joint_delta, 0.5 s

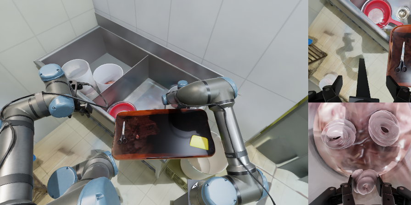R joints -73 -158 -78 -54 90 -1, 627 -259 -280, -30 -12 -95, 31 -95 2, 47. L joints -60 -62 -130 -79 92 25, 306 337 199, 0 0 -100, 10 -100 0, 88. Camera -85 -48 939, 56 2 -83, 6 -100 2

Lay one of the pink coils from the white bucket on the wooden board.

R504587459458494501482
